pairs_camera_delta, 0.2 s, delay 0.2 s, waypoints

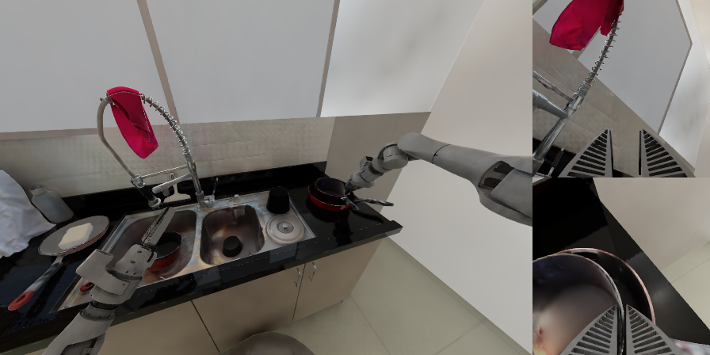R 464 67 843, 0 45 89, 97 24 -11, 7. L -327 116 499, 31 -80 52, 74 -14 -65, 34. Base. Camera 559, 0 -87 -50

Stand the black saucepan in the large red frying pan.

R: position x=+0 y=+2 z=+1 rotation rx=+0.3 ry=-0.1 rz=-0.1 grip=-7 | L: position x=+1 y=+0 z=+1 rotation rx=+0.0 ry=+0.2 rz=+0.1 grip=+2 | base forward=+0 left=+0 turn_left=+0.0
